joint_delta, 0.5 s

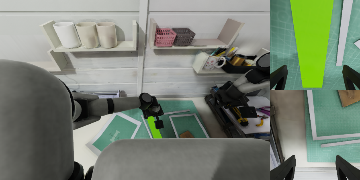R joints -57 85 -63 -104 -72 -65 -22, 360 -374 230, 1 0 -100, 1 100 0, 52. L joints -36 20 -74 -95 -65 -4 -75, 416 -50 55, 17 5 -98, -24 97 0, 74. Torso joints 702. Base. Camera 62 60 656, 70 -1 -71, -1 -100 0

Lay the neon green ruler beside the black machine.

R500500500500500500500501 L500488500520492495500499 B500500500
